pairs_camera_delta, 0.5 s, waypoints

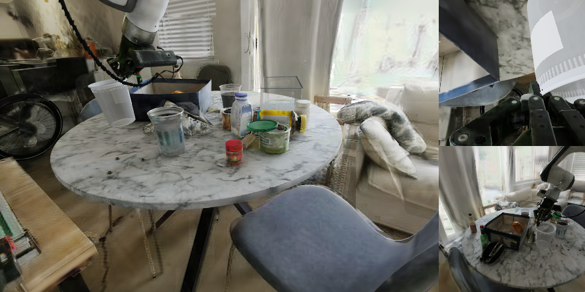R -324 -220 723, -53 54 65, -58 33 -75, 5. Camera 289, -5 -90 -44

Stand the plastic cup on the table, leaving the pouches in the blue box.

position x=-4 y=+38 z=+10 rotation rx=+0.2 ry=-0.7 rz=+4.3 grip=-5
